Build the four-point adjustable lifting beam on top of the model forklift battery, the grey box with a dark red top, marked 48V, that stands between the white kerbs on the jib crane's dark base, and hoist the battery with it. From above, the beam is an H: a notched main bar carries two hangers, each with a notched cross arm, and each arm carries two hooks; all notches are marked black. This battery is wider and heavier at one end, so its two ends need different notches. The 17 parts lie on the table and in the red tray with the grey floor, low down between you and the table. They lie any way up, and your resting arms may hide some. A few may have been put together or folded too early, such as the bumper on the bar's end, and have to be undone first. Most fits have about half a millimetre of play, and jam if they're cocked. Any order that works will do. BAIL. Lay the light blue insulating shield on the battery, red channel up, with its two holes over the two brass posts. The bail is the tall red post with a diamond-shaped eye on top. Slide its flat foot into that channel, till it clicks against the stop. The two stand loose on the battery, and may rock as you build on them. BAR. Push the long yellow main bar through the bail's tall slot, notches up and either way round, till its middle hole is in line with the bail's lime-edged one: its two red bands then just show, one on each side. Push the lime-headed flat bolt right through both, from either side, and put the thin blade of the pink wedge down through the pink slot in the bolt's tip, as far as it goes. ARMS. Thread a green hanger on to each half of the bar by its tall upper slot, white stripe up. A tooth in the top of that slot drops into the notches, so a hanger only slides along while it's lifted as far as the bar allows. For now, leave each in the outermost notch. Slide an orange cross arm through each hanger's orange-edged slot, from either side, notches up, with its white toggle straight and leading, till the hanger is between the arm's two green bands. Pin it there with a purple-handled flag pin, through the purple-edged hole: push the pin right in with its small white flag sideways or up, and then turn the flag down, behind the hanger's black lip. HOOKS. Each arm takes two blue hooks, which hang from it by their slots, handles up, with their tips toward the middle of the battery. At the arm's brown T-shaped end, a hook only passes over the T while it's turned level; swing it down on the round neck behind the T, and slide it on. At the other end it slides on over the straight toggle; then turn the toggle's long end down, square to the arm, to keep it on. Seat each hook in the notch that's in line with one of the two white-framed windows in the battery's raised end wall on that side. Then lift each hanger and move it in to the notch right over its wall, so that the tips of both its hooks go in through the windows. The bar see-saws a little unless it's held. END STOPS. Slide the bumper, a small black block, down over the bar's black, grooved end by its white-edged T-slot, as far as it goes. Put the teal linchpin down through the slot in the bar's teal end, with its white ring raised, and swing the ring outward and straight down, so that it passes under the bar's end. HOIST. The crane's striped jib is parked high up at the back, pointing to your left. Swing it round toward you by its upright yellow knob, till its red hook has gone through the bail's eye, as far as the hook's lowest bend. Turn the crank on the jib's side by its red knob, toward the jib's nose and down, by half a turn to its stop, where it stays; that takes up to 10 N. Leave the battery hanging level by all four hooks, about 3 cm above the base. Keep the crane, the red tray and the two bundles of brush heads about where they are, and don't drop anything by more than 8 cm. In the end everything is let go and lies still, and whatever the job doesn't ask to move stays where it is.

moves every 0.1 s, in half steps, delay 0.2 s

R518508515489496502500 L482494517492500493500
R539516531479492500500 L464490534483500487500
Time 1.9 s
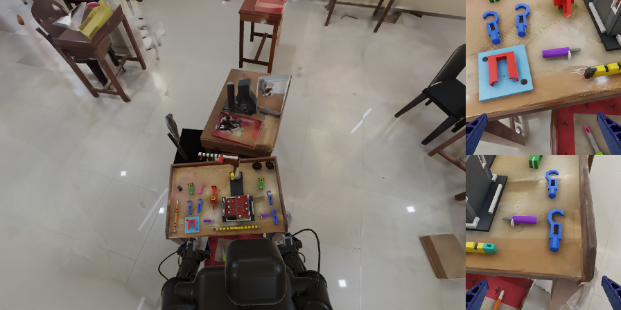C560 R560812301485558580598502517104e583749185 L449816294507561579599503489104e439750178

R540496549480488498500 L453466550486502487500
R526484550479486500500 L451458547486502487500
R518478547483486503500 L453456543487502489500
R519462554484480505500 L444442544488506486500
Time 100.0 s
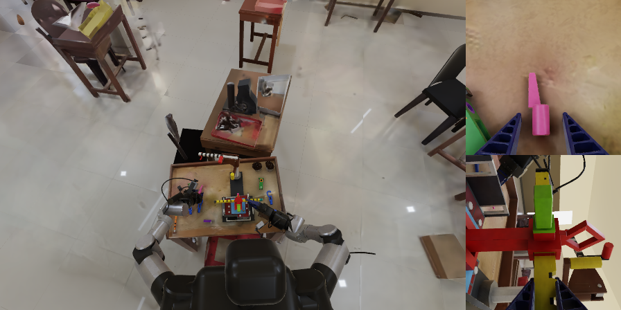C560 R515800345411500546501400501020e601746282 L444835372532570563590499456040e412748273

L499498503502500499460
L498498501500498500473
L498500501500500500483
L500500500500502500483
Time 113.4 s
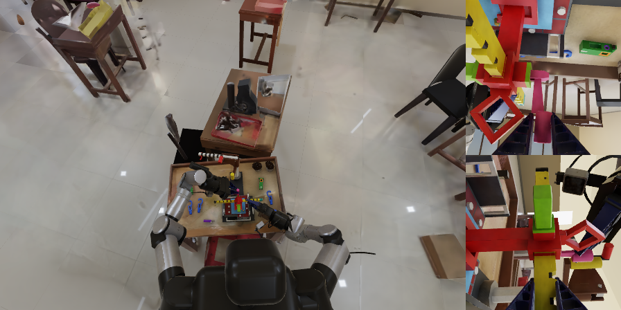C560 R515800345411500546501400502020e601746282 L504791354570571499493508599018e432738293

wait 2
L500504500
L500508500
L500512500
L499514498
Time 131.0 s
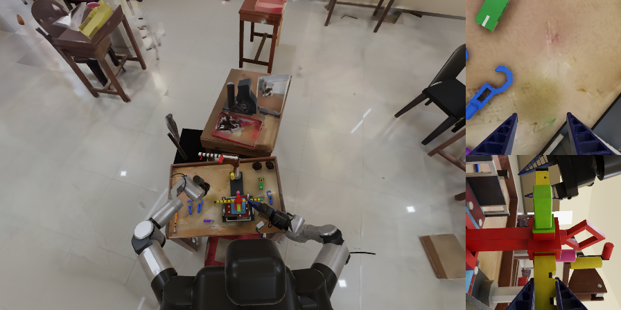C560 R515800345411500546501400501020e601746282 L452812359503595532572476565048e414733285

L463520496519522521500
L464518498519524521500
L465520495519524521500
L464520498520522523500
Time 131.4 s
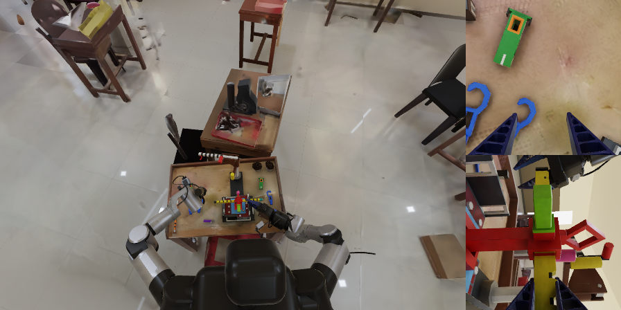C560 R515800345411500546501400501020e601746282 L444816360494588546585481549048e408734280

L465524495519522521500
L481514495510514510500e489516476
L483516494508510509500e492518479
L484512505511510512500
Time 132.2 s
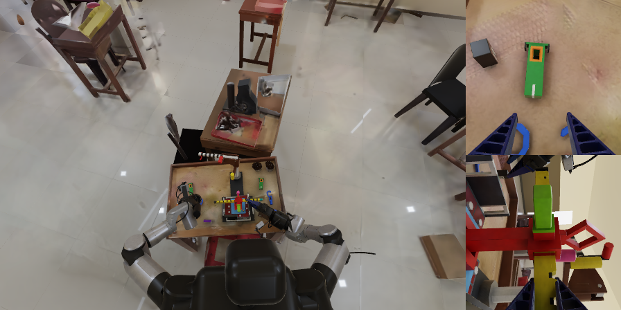C560 R515800345411500546501400501020e601746282 L433822361487574566597494525048e403739271

L489510502503502505500
L494510501502504503500
L494510501504504502500
L492510502504504502500
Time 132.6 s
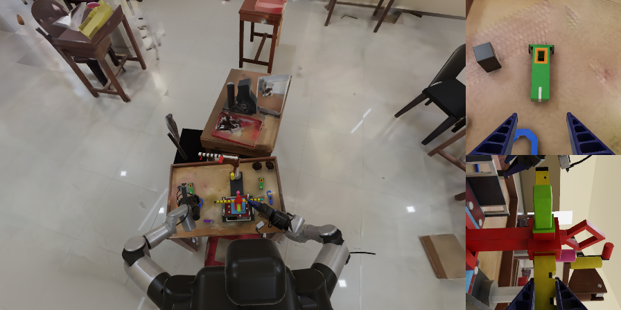C560 R515800345411500546501400501020e601746282 L431824361487572569598497522048e403740270

L496510500
L498504501
hold
hold
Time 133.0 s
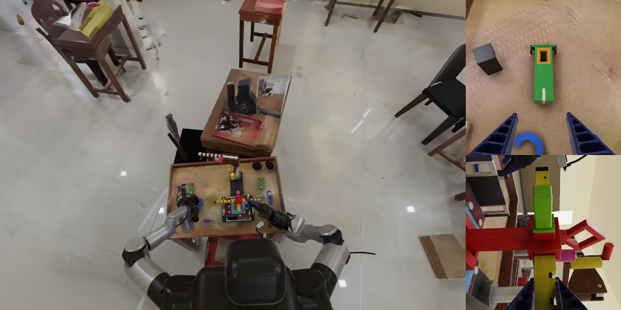C560 R515800345411500546501400501020e601746282 L429826361488570570598498520048e403741269

hold
L499512510499500503500
L498524520
L496526525
L495522524499500503500
L495516519
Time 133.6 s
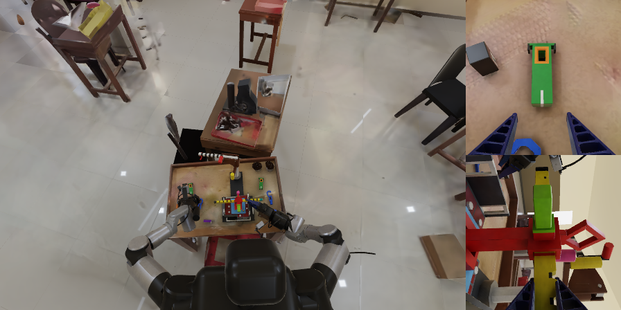C560 R515800345411500546501400501020e601746282 L430829364487571570598499519048e405743271

L498508513
L496506509
L499508510
L499508510
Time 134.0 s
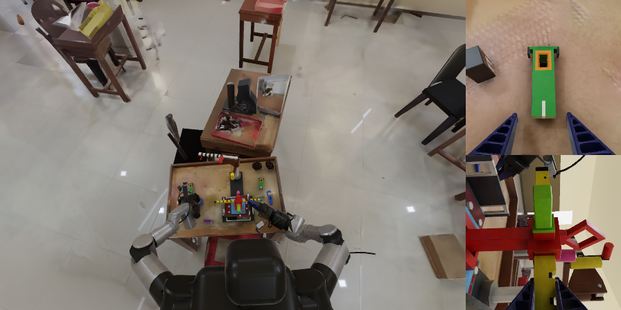C560 R515800345411500546501400501020e601746282 L429833367486571569598500520048e408745273

L499506510
L500502507
L500504507
L501506509
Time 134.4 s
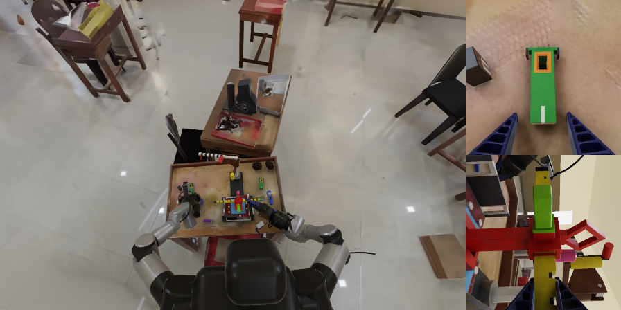C560 R515800345411500546501400501020e601746282 L428834368486571569598500520048e410746274

L500504507
L499500505500500500460
L501498502500500500460
L502498503500502500465
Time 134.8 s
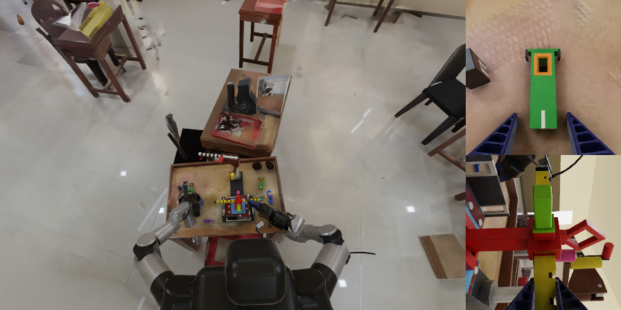C560 R515800345411500546501400501020e601746282 L428836369486571569598500520042e411746274

L502498503500502500479
L501498502500500500479
L498498501500500500479
hold
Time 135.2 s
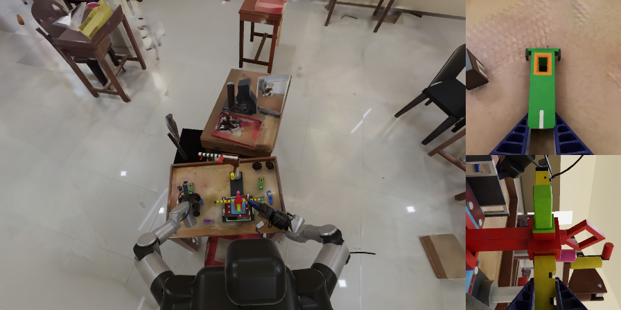C560 R515800345411500546501400501020e601746282 L428836369487571569598500519022e411746274

hold
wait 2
L503484501
L501470502
L501452502
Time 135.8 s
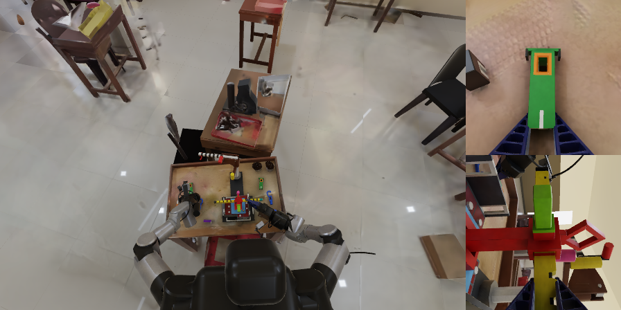C560 R515800345411500546501400501020e601746282 L428835369487571569598500519022e410746274

L503442501
L504460502
L505486501
hold
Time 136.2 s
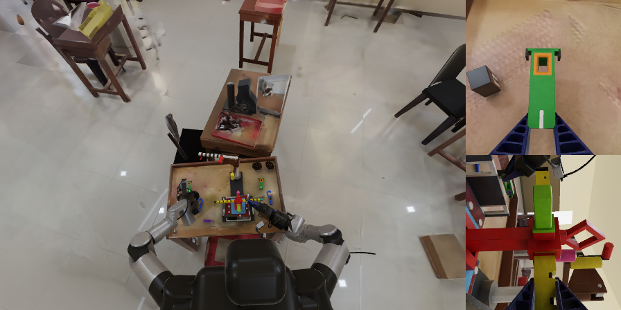C560 R515800345411500546501400501020e601746282 L428826369487571569598500519022e407741274

hold
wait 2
L512498493502488487490
L525494488503476477490
L531488486503472473490
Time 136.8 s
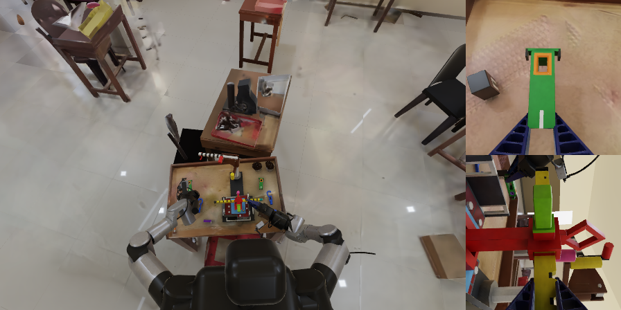C560 R515800345411500546501400501020e601746282 L429825369487571569598498521022e406741274

L530484487505472472490
L525484488505472472490
L528486484502474471490
L526484485502474471490
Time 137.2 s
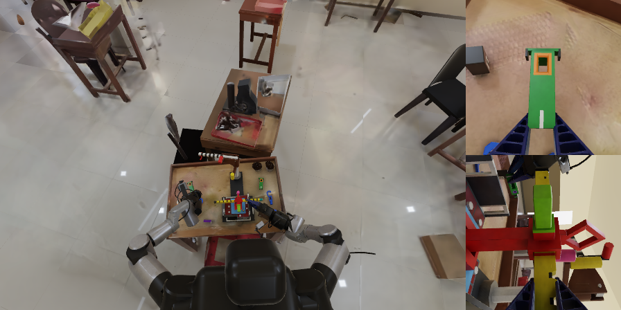C560 R515800345411500546501400501020e601746282 L434822367486571569589479540022e406743272

L523484487503472473490
L522484485505472472490
L524482486505474472490e501524478
L522484485502474471490
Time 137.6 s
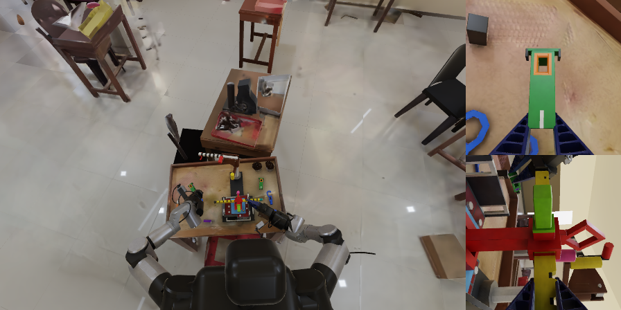C560 R515800345411500546501400501020e601746282 L439819364487573567573461556022e406745270

L520482486504472470490
L517482486503472473490
L522484485503472473490
L521482488505472472490
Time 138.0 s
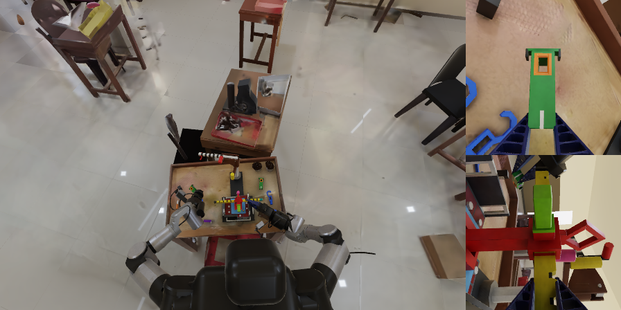C560 R515800345411500546501400501020e601746282 L442816361489574567551447567022e406749266

L518482487505472472490
L515482487502472471490
L516482488502474471490
L516482488505474472490e515530478
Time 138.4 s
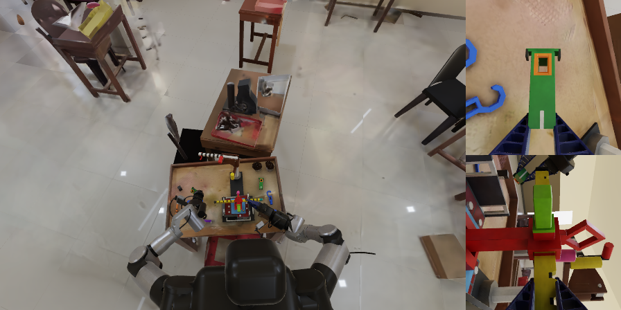C560 R515800345411500546501400501020e601746282 L446812358490574566524437574022e407753263

L518484487505472472490e518534476
L515484487502470471490
L515482489503472473490
L515482489505472472490
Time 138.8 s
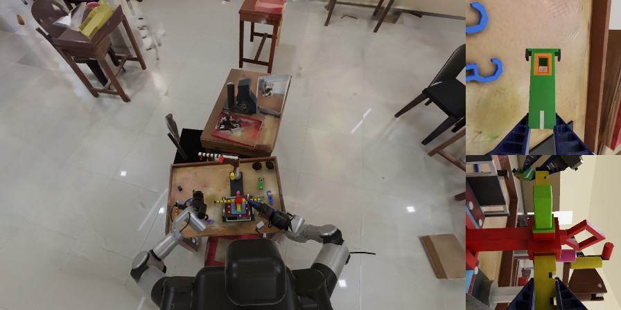C560 R515800345411500546501400501020e601746282 L450809356492575566496433574022e410758259

L515484487505472472490
L514482488503472473490
L515484489502472471490
L513484490505472472490
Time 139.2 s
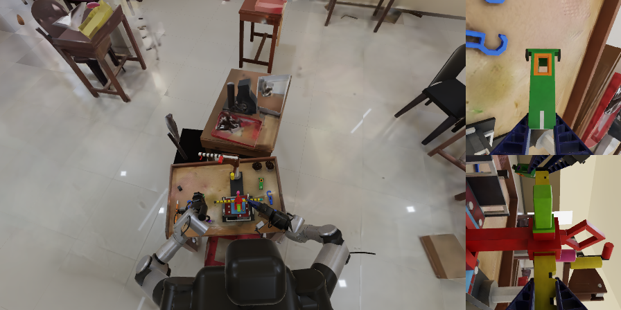C560 R515800345411500546501400501020e601746282 L452805353493574566467435569022e414763256

L513484490505472472490e534530476
L515484489503474473490e538530478
L512484489502472471490
L510486490504472470490
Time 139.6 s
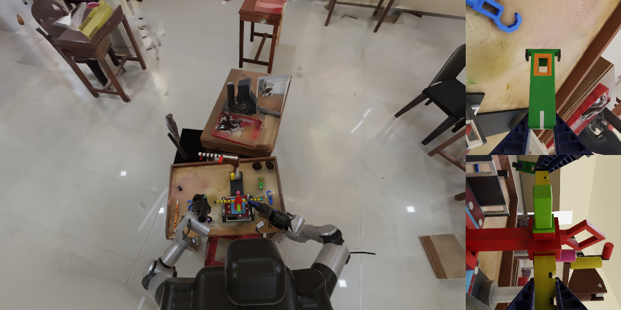C560 R515800345411500546501400501020e601746282 L455802351494574567442443558022e420768252

L511486491505472472490
L512488489503472473490
L515488489503472473490
L513488490503472473490
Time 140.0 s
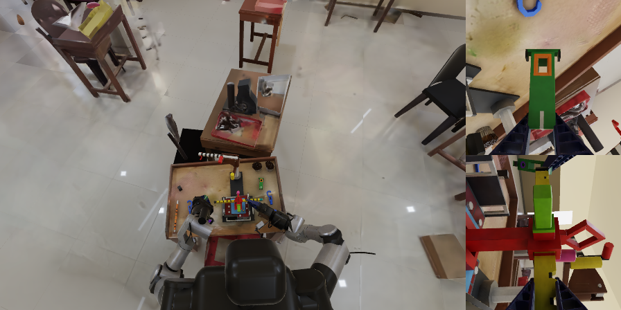C560 R515800345411500546501400501020e601746282 L458799349496573568421456542022e427772248

L512488489504472470490
L510490490505472472490
L510492490503472473490
L512494489503474473490e510504494
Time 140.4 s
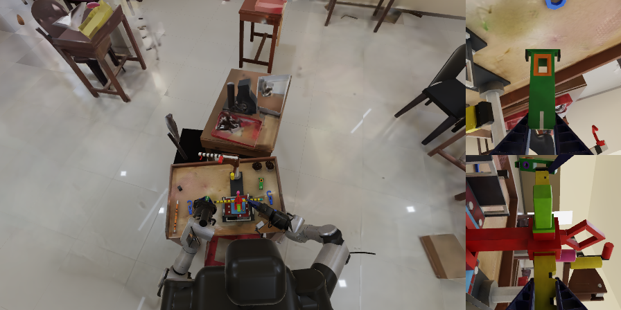C560 R515800345411500546501400501020e601746282 L461796347496572569407473523022e434776245

L510494490503476477490e494500497
L509498492501484486490
L510500494501488486490
L509500492501486486490e494498497
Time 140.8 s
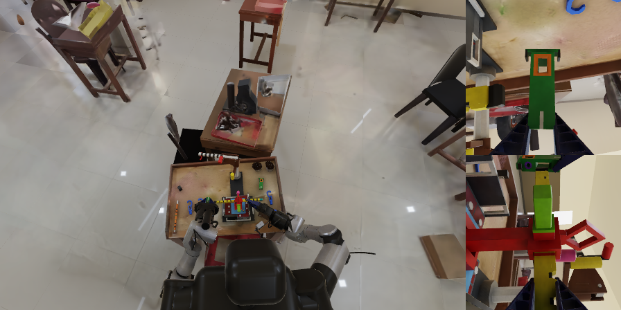C560 R515800345411500546501400501020e601746282 L462795345496572570401490505022e437777243

L507500492501486486490e486496499
L508500493503490489490
L505500497503494494490
L505502497e494498501
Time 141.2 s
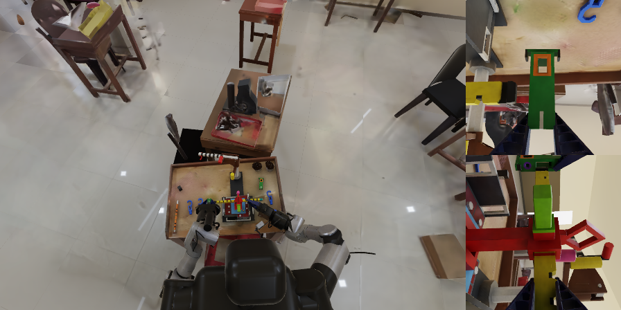C560 R515800345411500546501400501020e601746282 L464795344497571570400500495022e437777243

Le492498507
hold
hold
hold
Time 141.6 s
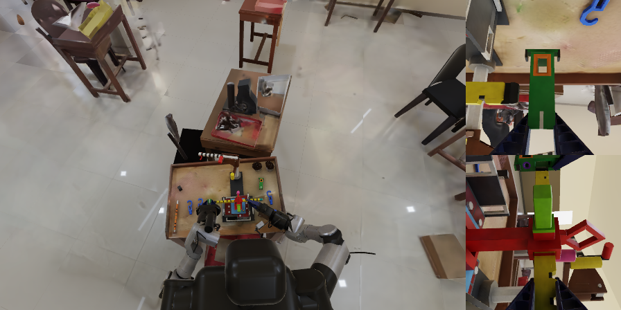C560 R515800345411500546501400501020e601746282 L464795343497571570400502494022e437777242

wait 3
L505500501
L508500502
L510500501501500502490
L504504500e480494509
L502504499e479494508
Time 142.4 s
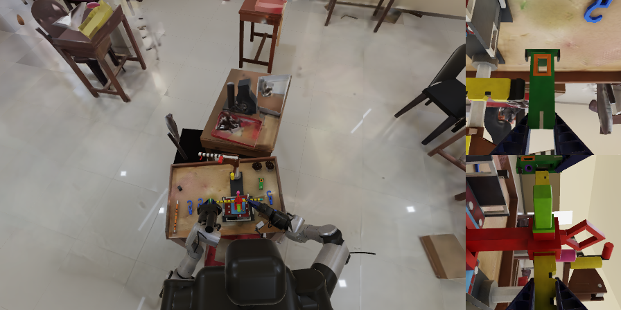C560 R515800345411500546501400501020e601746282 L466794344497570571400502494022e437777243

L496502500
L497504499
hold
hold
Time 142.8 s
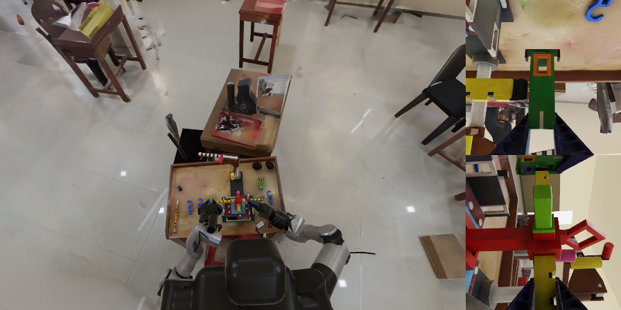C560 R515800345411500546501400501020e601746282 L466795344497570571400501494022e435776244

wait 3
L504502500
L509502499
L513500499
L510498501e487494514
L510498501e484492516
L511498503
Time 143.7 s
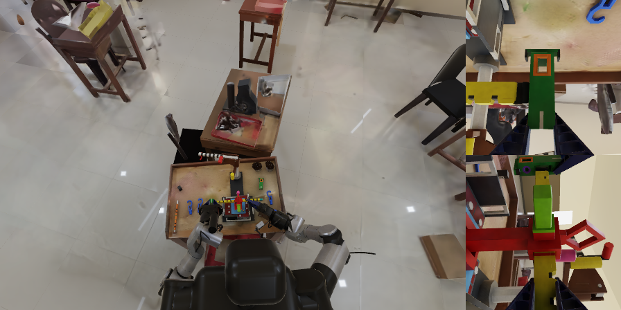C560 R515800345411500546501400501020e601746282 L468795344496570571400501494022e436776244

L514500501
L512500500
L510498501
L512498500e492494514
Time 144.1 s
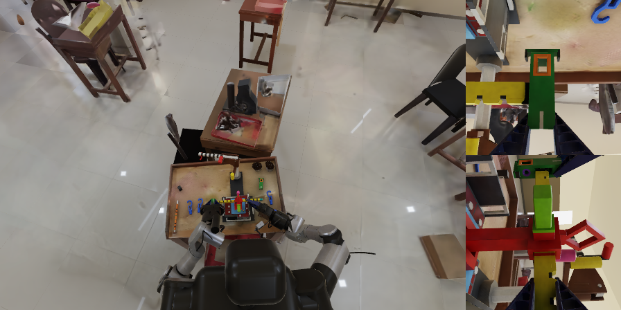C560 R515800345411500546501400501020e601746282 L469795344496570571400501494022e434775247

L514498501e491494517
L510500501
L510500501
L513500502
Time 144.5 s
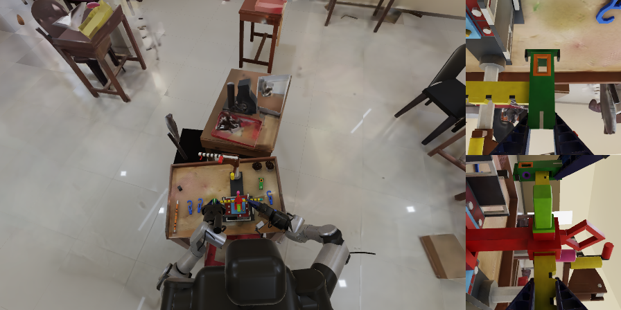C560 R515800345411500546501400501020e601746282 L471795344496570571400501494022e434775248

L514498501
L510498501
L510498501e497496511
L513498502e498496513
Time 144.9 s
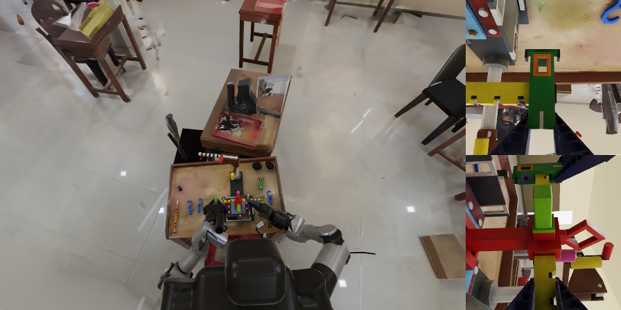C560 R515800345411500546501400501020e601746282 L473795344496570571400501494022e435775249

L513498502
L510500501
L510498501
L513498502
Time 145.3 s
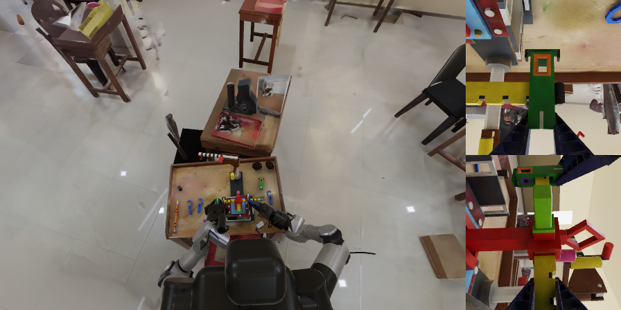C560 R515800345411500546501400501020e601746282 L475795344496571571400501494022e435775251

L514498501
L512498500
L505498501
hold
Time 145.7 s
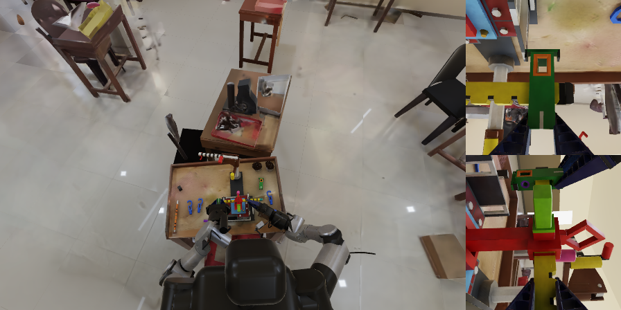C560 R515800345411500546501400501020e601746282 L477795344496571571400501494022e437775252

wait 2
L502504499
L502508499499502498490
L500510500
L496512500
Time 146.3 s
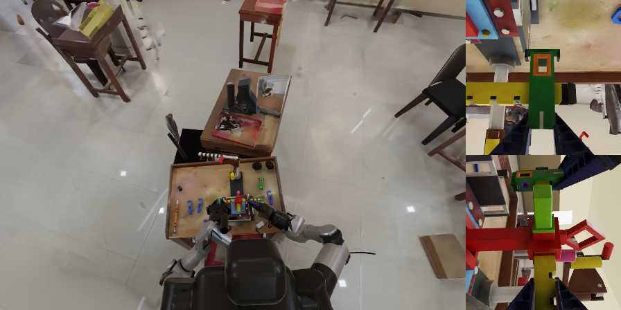C560 R515800345411500546501400501020e601746282 L478796344497571571400501494022e437775252

L497508499
L497506499
L500500500
hold
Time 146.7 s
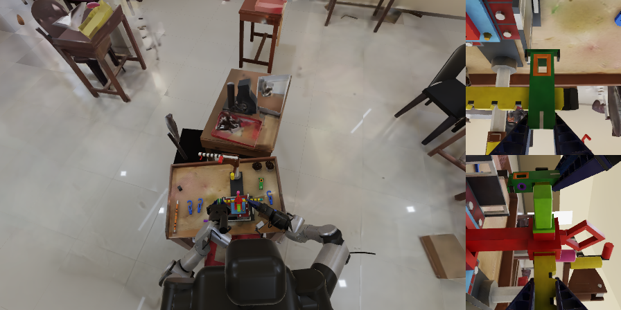C560 R515800345411500546501400501020e601746282 L478797344498571571400502495022e436775251

hold
hold
hold
R500500500500500500514 L500500500500500500514
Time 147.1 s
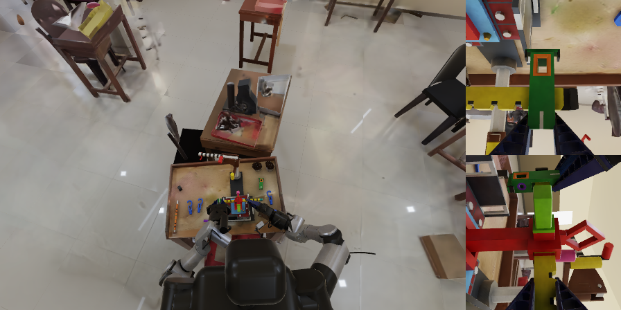C560 R515800345411500546501400501020e601746282 L478797344497571571400502495022e436775251

R500500500500500500513 L500500500500500500512
R500500500500500500511 L500500500500500500510
hold
hold
hold
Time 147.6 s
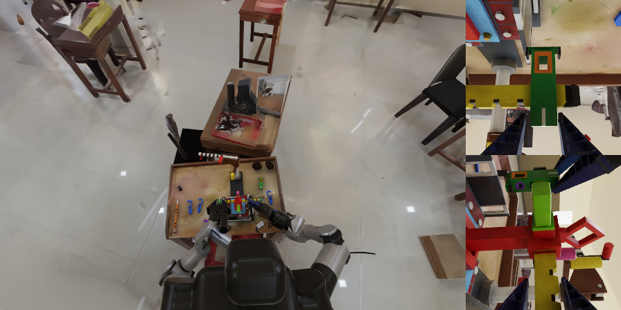C560 R515800345411500546501400501031e602746282 L478797344497571571400502495032e436775251

R514500492 L499490491
R530500485 L501482481
R549504472 L504468470
R558504464 L503462461
R538506474 L504472475
R517486474493508511517 L504488491
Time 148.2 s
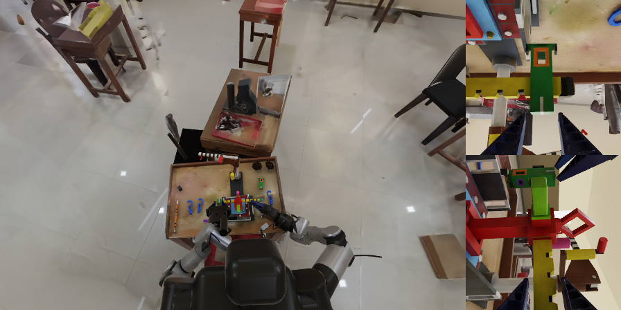C560 R522799342411499546501400501031e605745280 L477792340497571570400501494032e437775251

R511464466488516523517
R512456481485520530510
R508454502484520532500
R509452523486520531500
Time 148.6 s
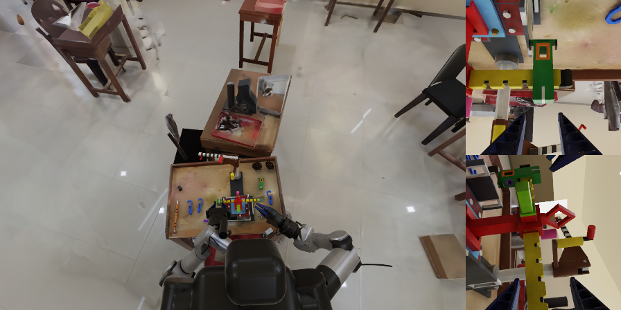C560 R527796337415494553511401506047e610744275 L478790338497571570400501495032e437775251

R510454529485520530500
R512454537486520531500
R513456539485518534500
R514460540485518534500
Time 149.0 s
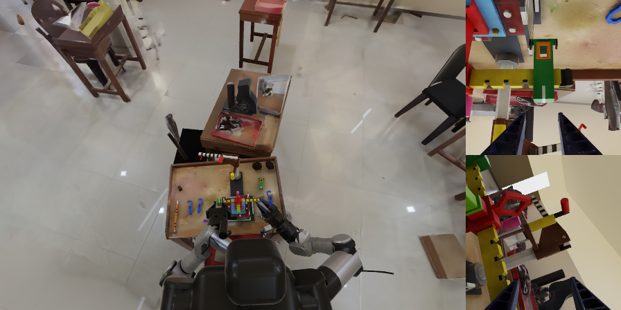C560 R530787342427483567534407514048e612745272 L478790338497571571400502495032e437775251

R517460541487518533500
R517462541487516533500
R521464544488516535500
R521468544489516534500e490518494
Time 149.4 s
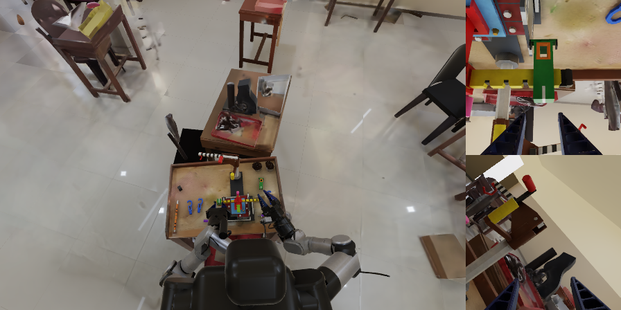C560 R534779351442475578557420517048e611747272 L478790338497571571400502495032e437775250

R522470543489516534500e489518493
R527474542488516535500
R527476542489514537500
R526480541490514536500
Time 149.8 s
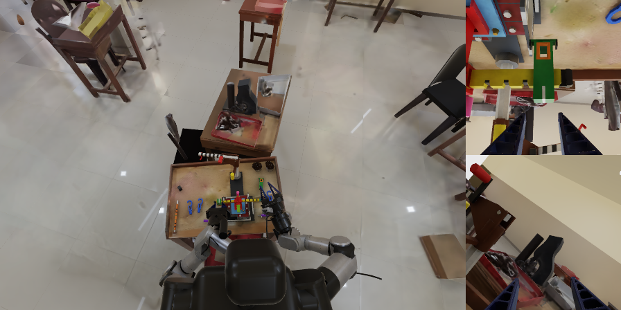C560 R539773360459470586577438515048e609749271 L478790338497571571400502495032e437775250

R526482541490514536500
R527484540490514536500
R529486539490516536500
R528488537492514535500
